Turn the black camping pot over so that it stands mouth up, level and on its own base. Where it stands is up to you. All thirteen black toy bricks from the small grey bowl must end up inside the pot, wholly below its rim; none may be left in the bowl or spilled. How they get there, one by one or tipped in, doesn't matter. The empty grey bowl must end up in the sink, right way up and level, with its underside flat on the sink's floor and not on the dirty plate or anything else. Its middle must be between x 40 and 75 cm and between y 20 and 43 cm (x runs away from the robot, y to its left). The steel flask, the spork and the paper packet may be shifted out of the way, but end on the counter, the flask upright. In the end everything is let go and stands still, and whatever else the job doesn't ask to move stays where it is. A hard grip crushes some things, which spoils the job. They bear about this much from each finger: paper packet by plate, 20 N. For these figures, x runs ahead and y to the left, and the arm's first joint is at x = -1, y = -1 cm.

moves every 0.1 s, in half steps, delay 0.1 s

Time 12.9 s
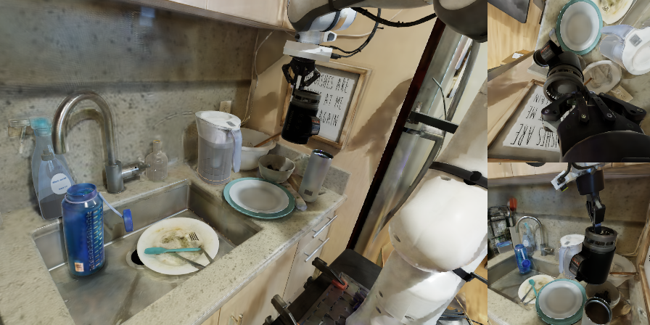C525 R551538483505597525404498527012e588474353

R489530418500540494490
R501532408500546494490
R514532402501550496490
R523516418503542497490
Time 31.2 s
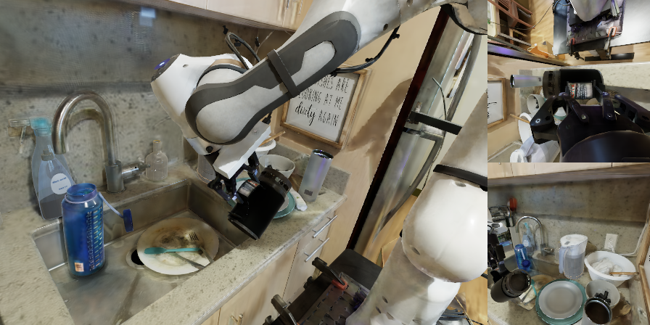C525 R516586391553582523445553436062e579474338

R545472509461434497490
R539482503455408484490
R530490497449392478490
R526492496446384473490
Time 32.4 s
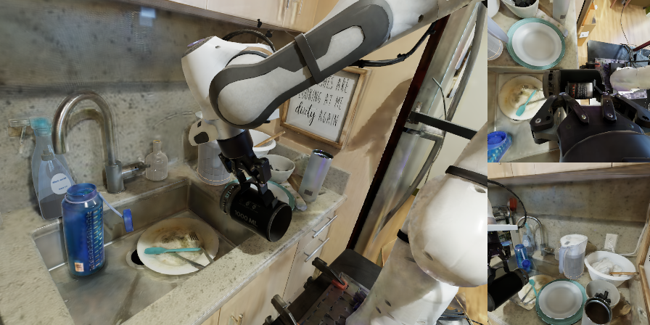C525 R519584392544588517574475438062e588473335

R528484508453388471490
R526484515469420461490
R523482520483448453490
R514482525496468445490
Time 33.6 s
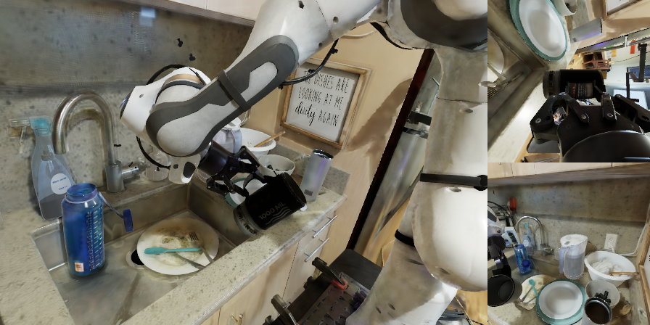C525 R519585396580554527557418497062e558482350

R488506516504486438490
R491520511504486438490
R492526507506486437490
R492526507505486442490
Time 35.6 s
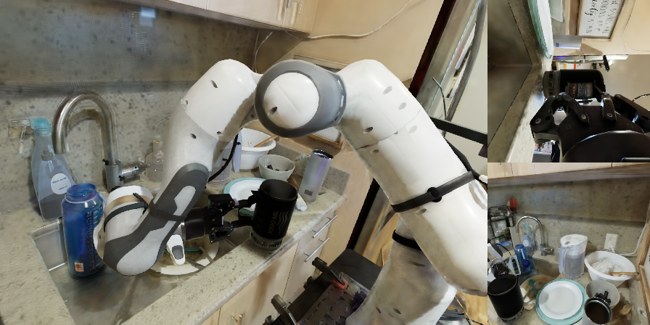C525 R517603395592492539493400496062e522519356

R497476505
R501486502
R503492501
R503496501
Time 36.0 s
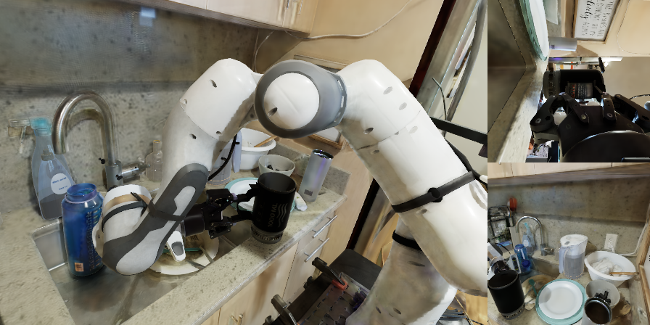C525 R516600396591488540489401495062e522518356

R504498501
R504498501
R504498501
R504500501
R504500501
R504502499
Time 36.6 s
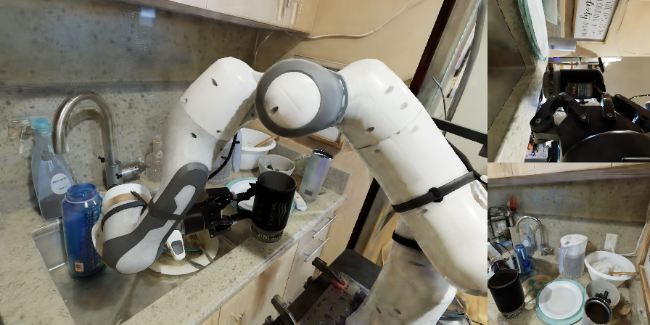C525 R516599396591488541490401495062e523518355

R504502499
hold
hold
hold
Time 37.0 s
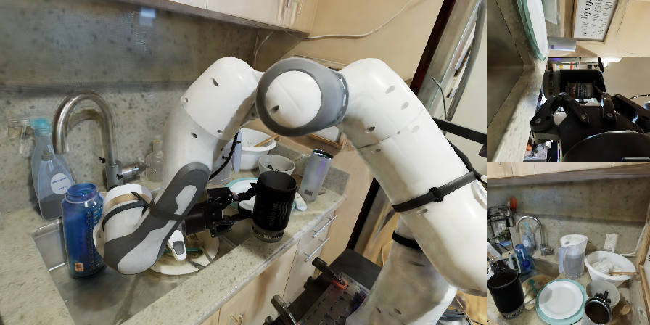C525 R517599396591488541489401495062e523518355

R498504501
R501518502
R503528501
R504534501
R505534503
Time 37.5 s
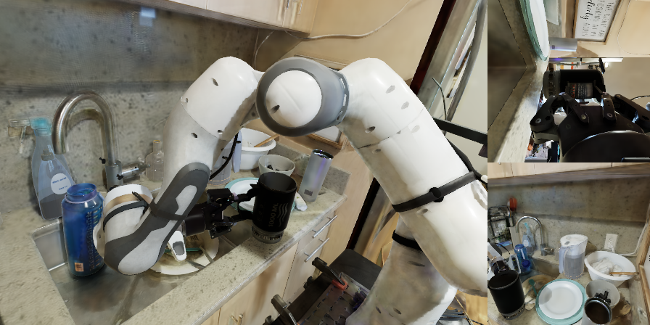C525 R517600396590489541490401496062e523518355

R504534501
R504534501
R502534499
R502534499
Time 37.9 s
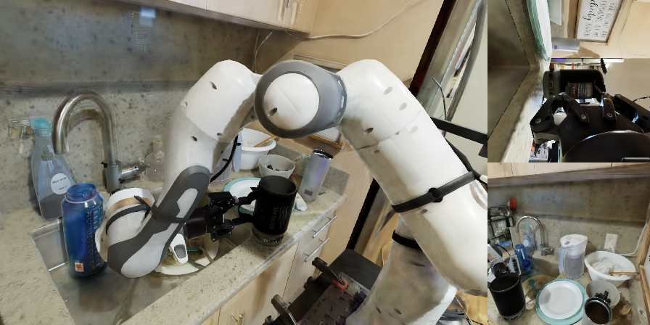C525 R517603396590490542490401497062e522519356

R499534498
R497530499
R497524499
R496520499
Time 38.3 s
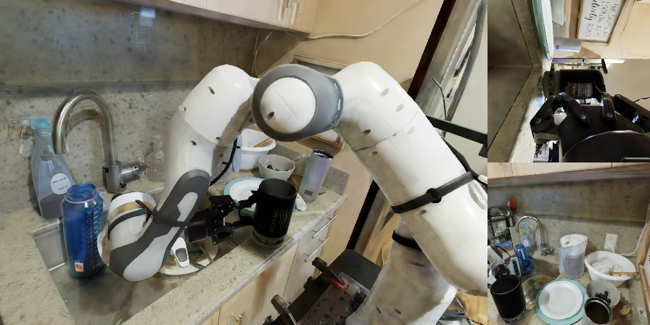C525 R518605396590489542490401497062e522520356

R496516499
R493516498
R493516498
R493516498
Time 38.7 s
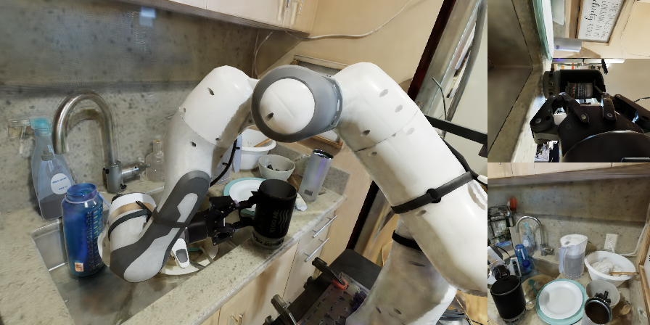C525 R518606396590489542490401497062e521520356

R495512497
R497506499
R499504498
R499504498
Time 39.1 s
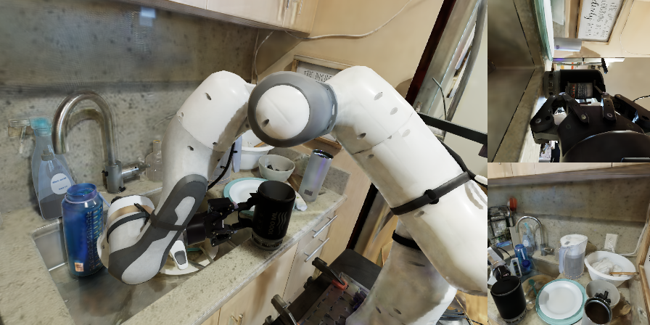C525 R517607396590488541489401495062e521522356

R499504498
R501504497
R501504497
R501504497
R501504497
R501504497
R501504497
R501504497
R501504497499500503520
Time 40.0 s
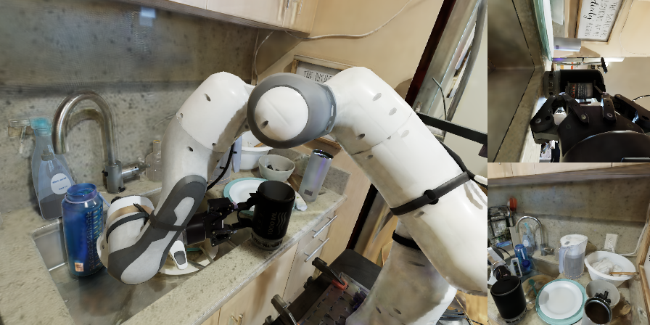C525 R517607397590488541489401495062e521523356

R501504497499500503520
R501504497499500503520
R501500497498500501513
hold
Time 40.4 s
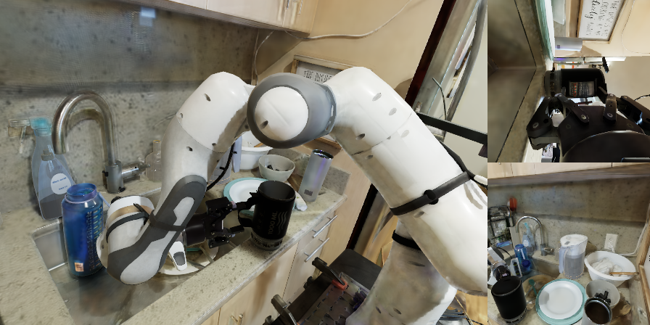C525 R517608396591489541491401495079e520523356

R501496502
R501496502
R501496502
R501496502
R501496502
R501496502
R501496502
R474498489503504503500
R447500479509510508500
R425492475520518517500
R415488474530526522500
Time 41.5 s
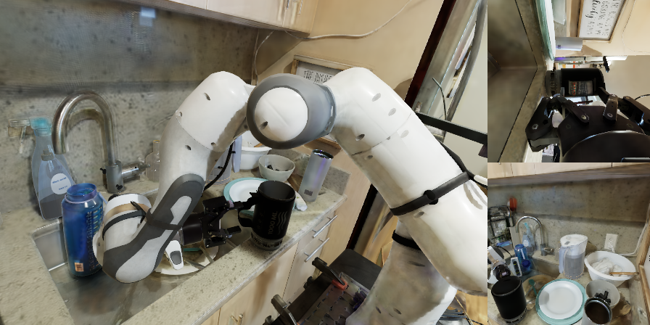C525 R513607395592492538494400494082e520524356

R431480488537530524500
R453476502539534526500
R471472515540534527500
R482468524542536527500
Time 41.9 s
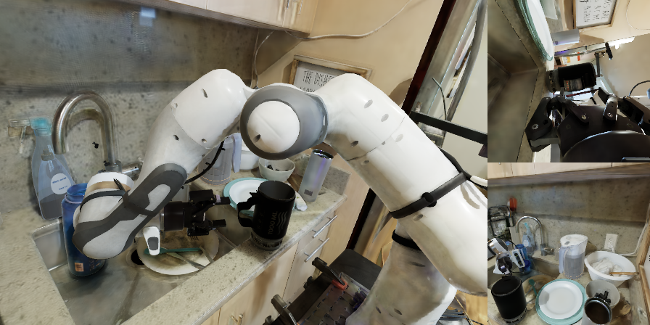C525 R506603394597500524506403478082e519527357

R488468529540536527500
R490466535540536529500
R491466538540534529500
R492466540541534531500
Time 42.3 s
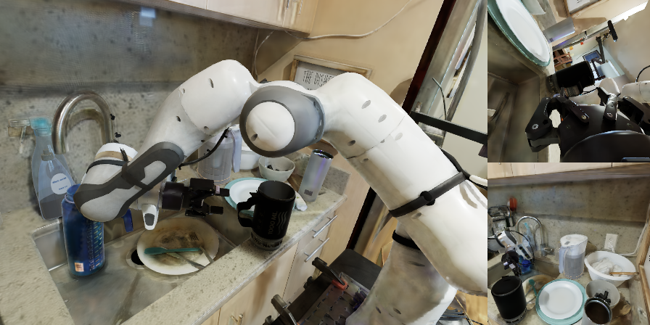C525 R505600399599509510512408462082e520526360

R494472542541534531460
R497478543539534532460
R503482545539532532460
R508486546542532533466
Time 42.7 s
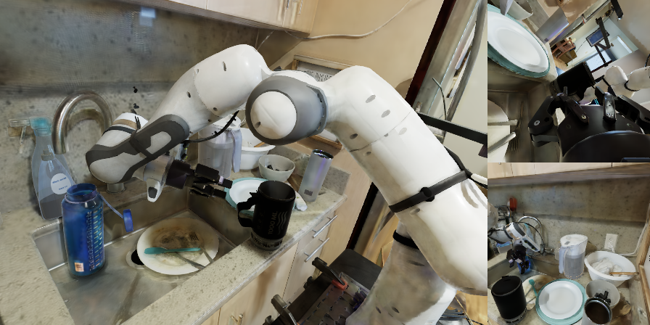C525 R505596406597522497517419444065e524522364

R516488543542532533476
R523488539541534531485
R532488534541534531495
R539488532539534530500
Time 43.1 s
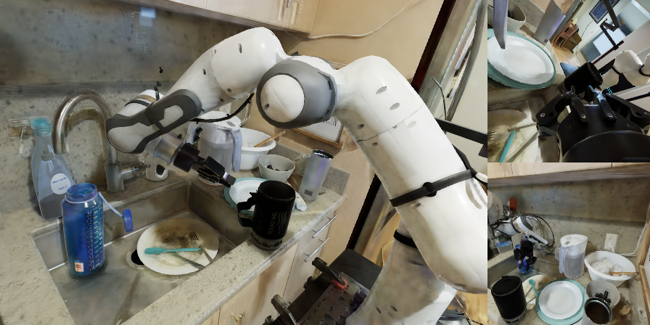C525 R506594414591539488518434427036e529515368

R544490528539534530500
R548492525539534530500
R549492523539534532500
R551494522539534532500
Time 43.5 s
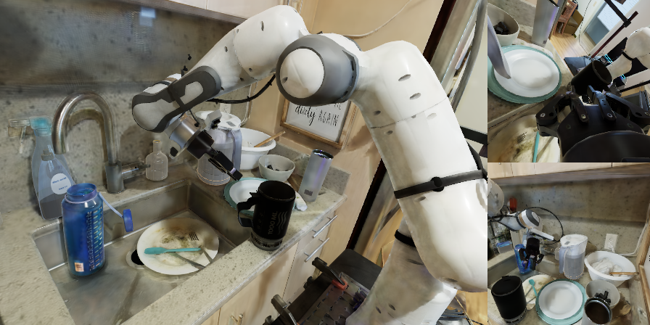C525 R511593422581556482514453413036e539504369

R552492519539534532500
R552494519539534532500
R552494519539534530500
R552494519539534530500
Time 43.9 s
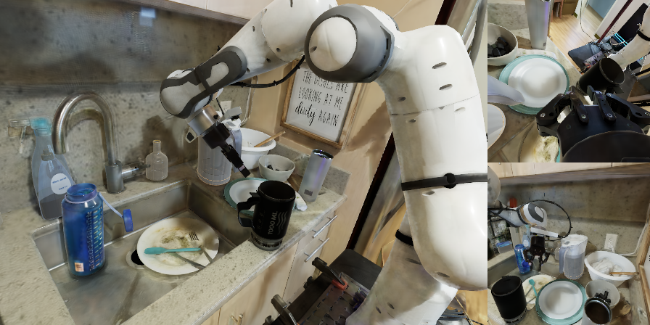C525 R517592428570569482506469405036e548494368

R549496523537534532500
R548498527537534532500
R545502536537536532500
R543506545537536532500
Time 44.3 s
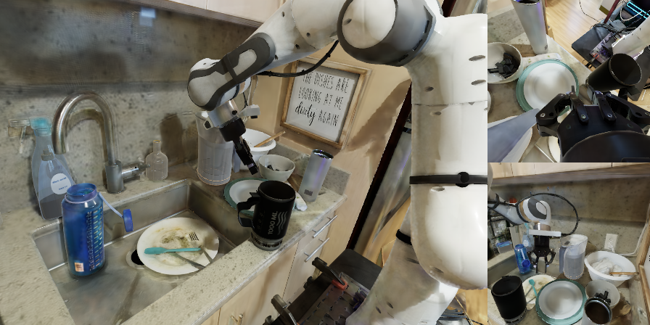C525 R523592435557581486495487401036e558486364

R540514555537536532500
R537520564535534533500
R534524569535534533500
R533526573535534533500
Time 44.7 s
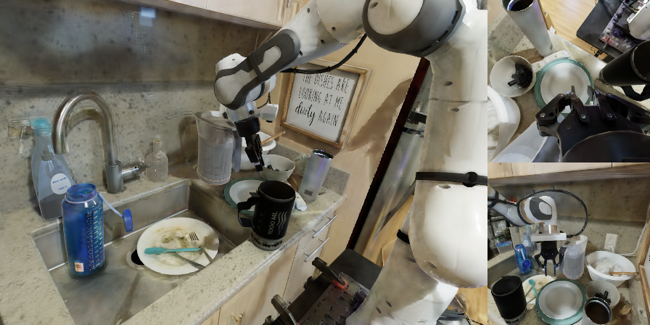C525 R528594445542591494480503402036e566482363

R524520549526526523500
R522518550524526524500
R518518557527526525500
R512514546523522520500
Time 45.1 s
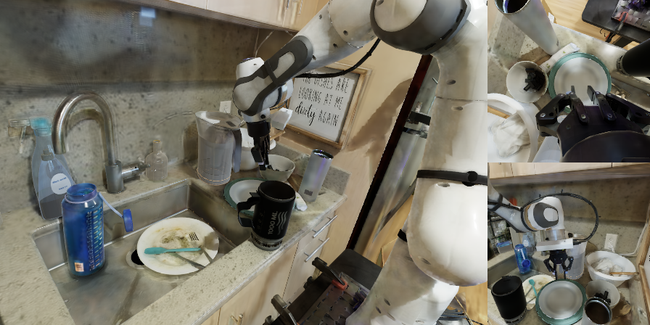C525 R532598456530595503466514407036e570481363

R521516554524524522500
R521518562526526523500
R517514549521522521500
R520518552521522521500
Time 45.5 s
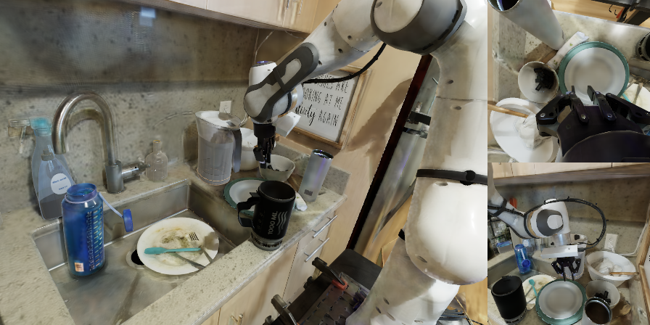C525 R535600466520597513455521413036e572481364

R516518552521522521500
R515520554520522519500
R512518538514516512500
R511518534514514510500
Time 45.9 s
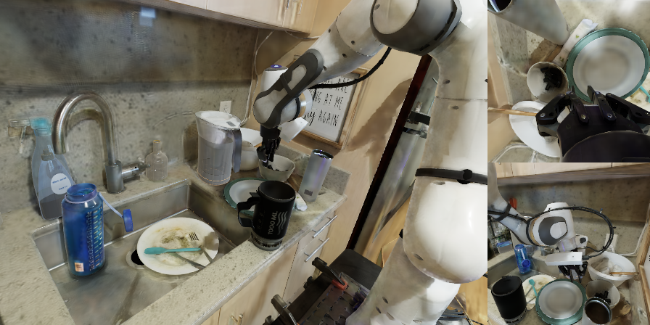C525 R538602474512597522444525421036e573481366

R506516532512512511500
R506514532512512511500
R507514529509512510500
R508512527509510508500
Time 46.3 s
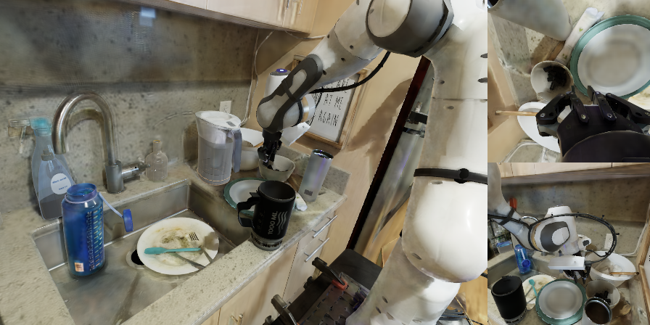C525 R539603478509596526439526425036e572482367

R507512523509510508500
R507512523508508506500
R507512521508508506500
R505510517506508505500
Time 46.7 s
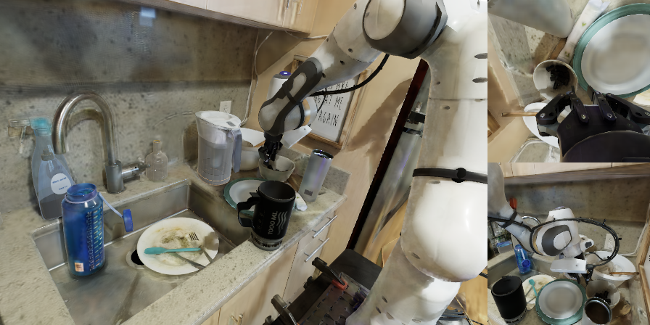C525 R540604481507595529436527428036e572482368

R504510511506506505500
R502508508
R502506506
R501506504
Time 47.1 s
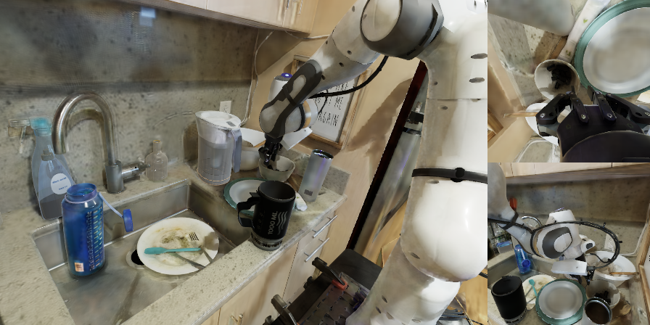C525 R540605482506595531434527430036e572483369

R501504504
R501504504
R501504502
hold
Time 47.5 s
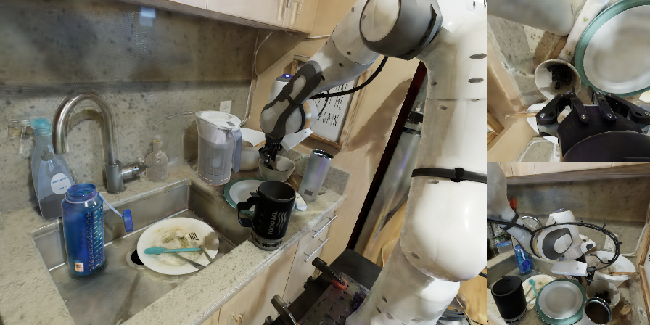C525 R541605483506595532433527431036e572483369

hold
hold
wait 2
R489516505
R483532514
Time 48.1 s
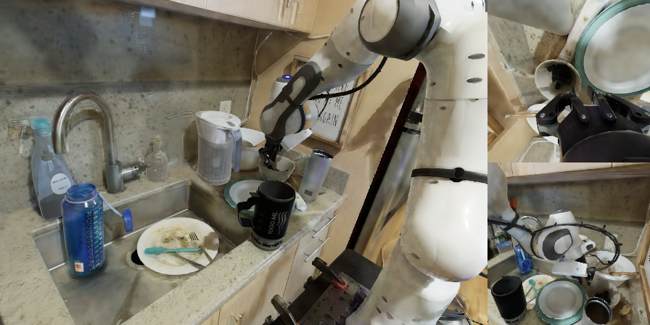C525 R540606483506595532433527431036e571483370

R483530514
R485538519
R484536524
R485534526
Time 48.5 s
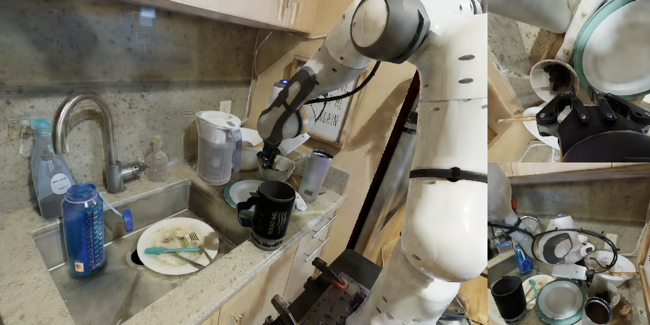C525 R539610483506595532433527431036e569485372

R487530525
R490526522
R494522521
R496520520
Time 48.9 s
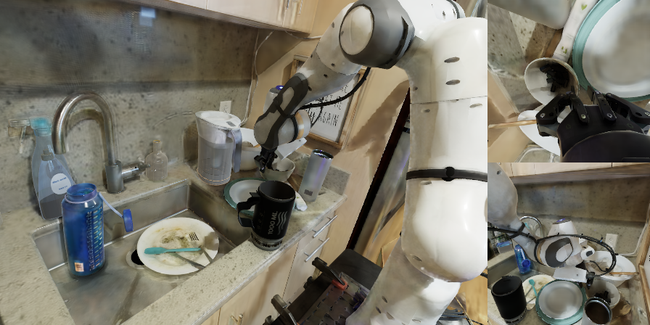C525 R538615485506595532433528431036e566488375

R496518520
R498520520
R498516520
R497512518
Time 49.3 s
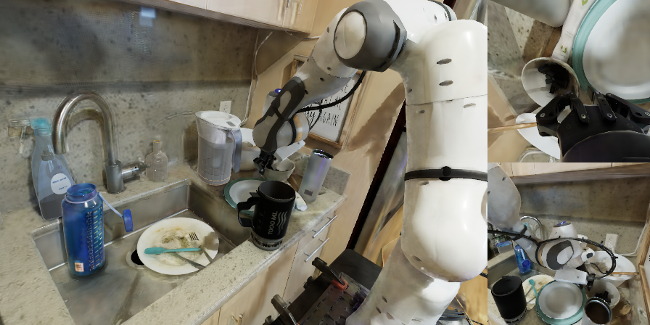C525 R538617486506594532432528432036e564489376

R496506516
R496502514
R496500514
R495500512498496501465
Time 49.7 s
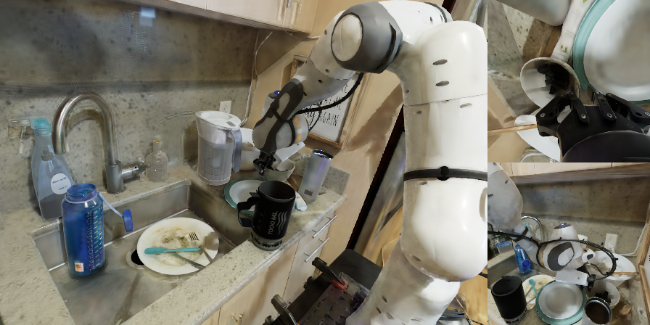C525 R538618486506594532432528432036e564490377

R499502511497496499465
R500502506497496499467
R501502502497498499477
R501502497497500499486
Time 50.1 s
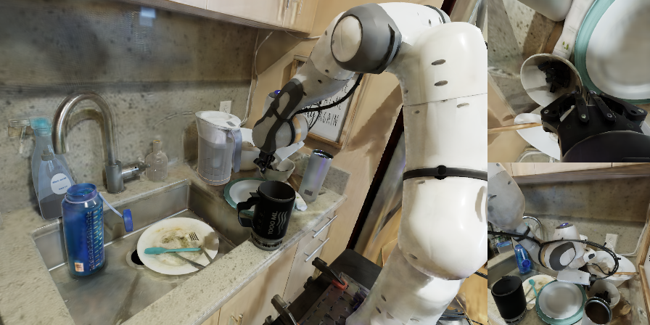C525 R538618488506594533433528431010e564490378

R500500494497500499495
R498502494497500499495
R498502494497500499495
R498502494
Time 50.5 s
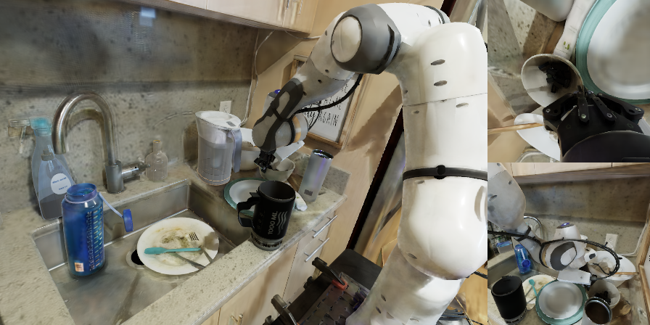C525 R538618489506595532433528431006e565491378

R498502494
R498502494
R498502494
R498502494
R496502495
R496502495
R496502495
R496502495
R496502495
R496502495
R497502497
R499502496
R499502496
R499502496
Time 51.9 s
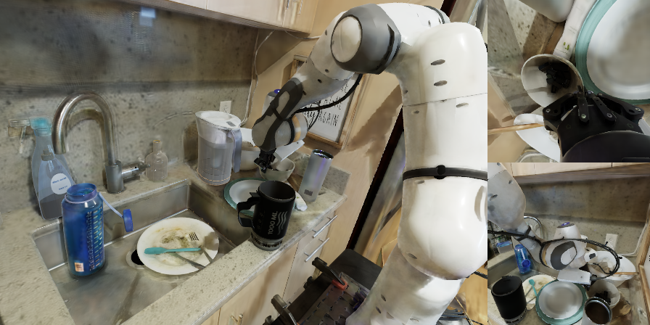C525 R538618488506595531433527431005e565490378

R499502496
R499502496
R506494494
R517486493
R534476489
R551468488500498500495
R566458482501496502495
R576448476501496502495
R561420460501490502495
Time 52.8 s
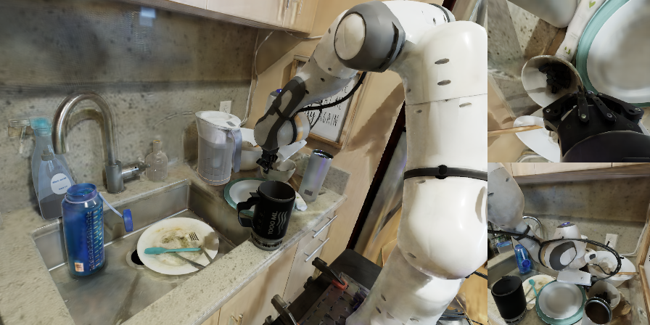C525 R541618486507595530435527429005e566489377

R536392447501484502495
R503366428501476502495
R480350414501472502495
R483378432503478503495
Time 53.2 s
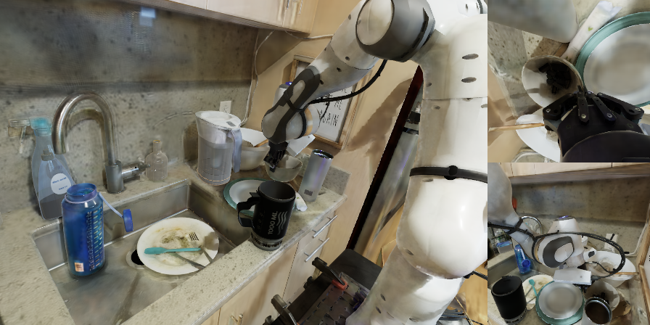C525 R544610479506596526441524423005e573483370

R490384419501478502495
R503392409500474500495
R515390393499472496495
R520384381499470498495
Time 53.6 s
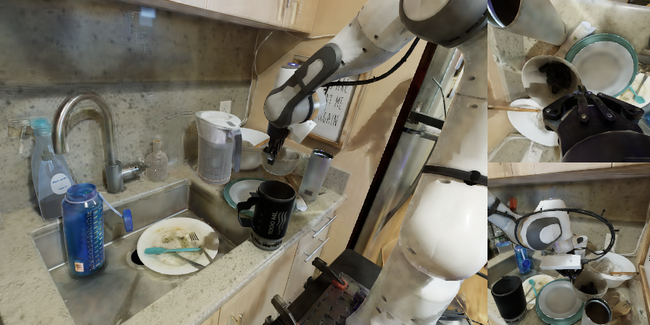C525 R539597465503598522451520415005e582477358

R526390387499474498495
R529398397500476500495
R532410408502478499495
R528430443506486500495
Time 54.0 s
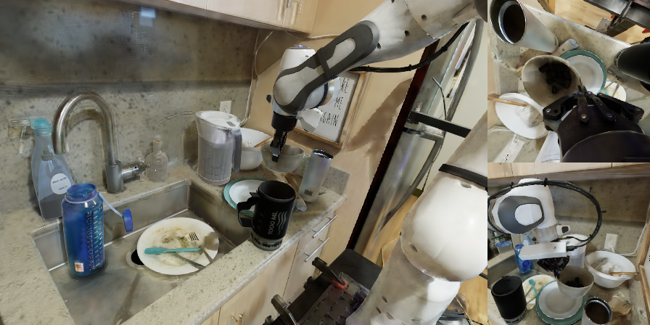C525 R540586448503599515464516408005e593473345

R530436447506486500495
R531436444504484499495
R532432436503482497495
R528440456506486498495
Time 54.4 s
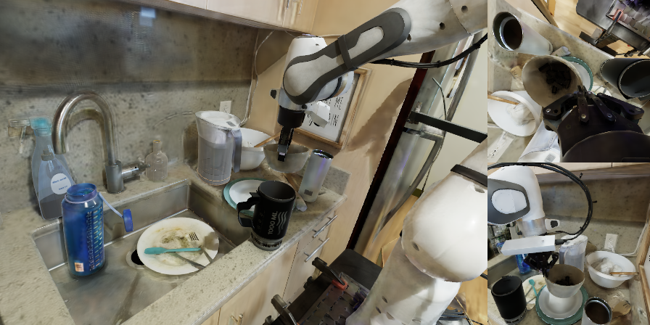C525 R542581437504599512472512405005e602473336

R529438451506486498495
R533440446505484496495
R537438436503482495495
R531446457508486498495
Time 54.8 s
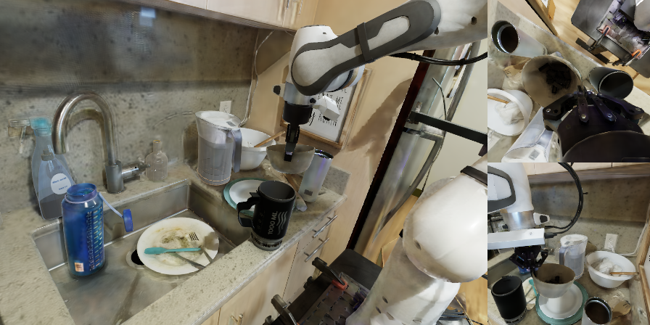C525 R544576426506600507480508402005e609474329

R530444455508486498495
R532446448505484494495
R535444437502480493495
R529452458505484496495
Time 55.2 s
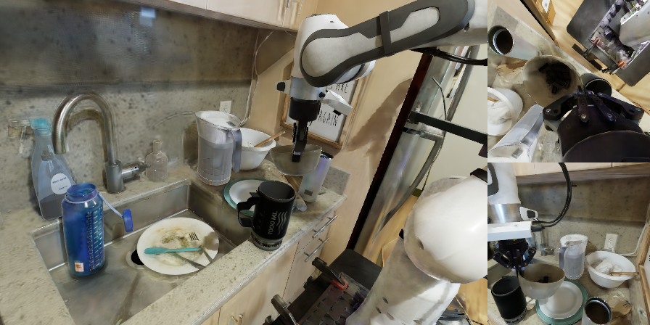C525 R547571415510599503489504401005e615477323

R528454456505484494495
R530456449504480492495
R531454438501478489495
R529454432500476487495
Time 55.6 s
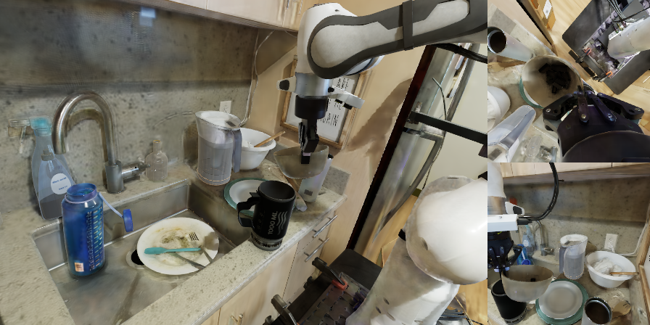C525 R551567403517599499502499400005e621480318

R530454428498474486495
R527460439500476487495
R524466442498478486495
R521470447498478486495
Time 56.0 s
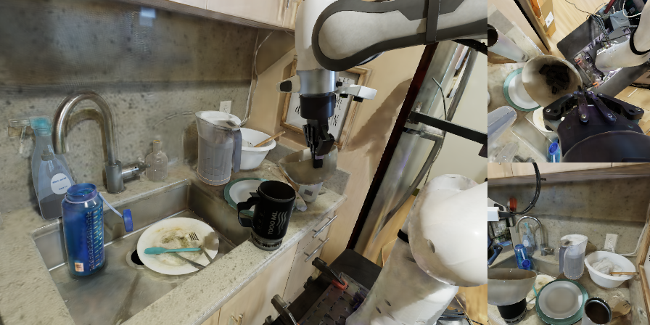C525 R555563390528596496516492402005e626482315

R517474453498480488495
R511478474502486493495
R509484481505490494495
R508488485505492496495
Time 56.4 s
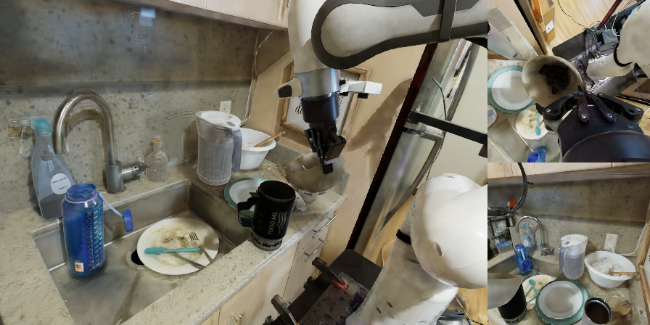C525 R557561382537593495525485404005e627483315

R506490486505494496495
R505490490506494498495
R502490493506496498495
R503488497506496500495
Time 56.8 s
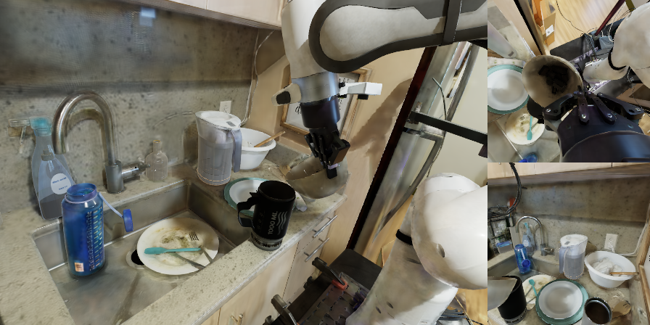C525 R558562378541591495528482406005e627483315

R501488497506496500495
R501488497506496500495
R501488502506498500495
R500488506507500502495
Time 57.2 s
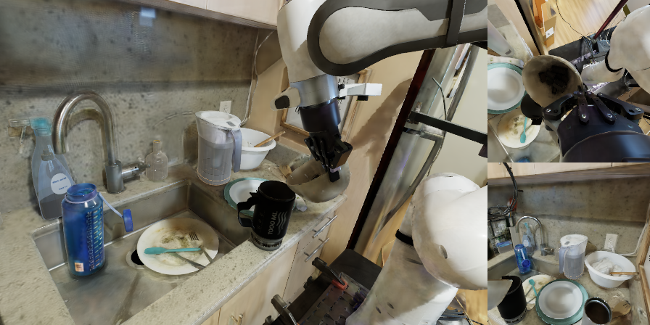C525 R559562375545589496532480407005e628483315

R500488513508502504495
R498488515508504506495
R499488517508504506495
R499488517508504506495
R499488517508504506495
R498490515508504506495
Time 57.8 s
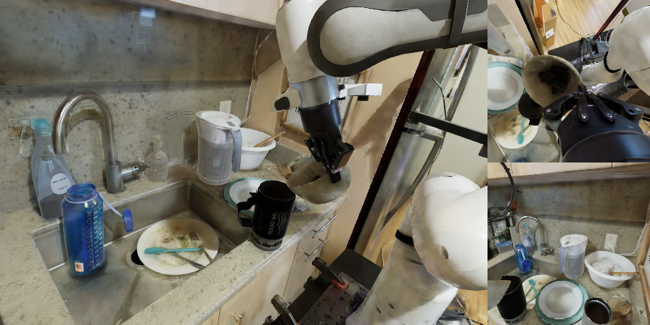C525 R559562374545589496532480407005e628483315

R498492515508504504495
R498494515507502502495
R500498513
R499500509
